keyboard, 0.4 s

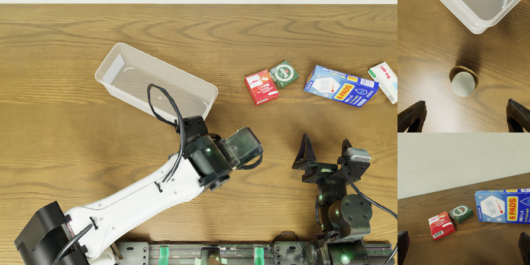R 288 709 216, 5 10 99, 98 21 -7, 95. L 0 737 187, -13 92 37, 95 1 31, 68. Camera 893, 1 95 32, 100 -1 0

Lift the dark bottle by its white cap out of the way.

L> a2 f35 w5 q6 x1
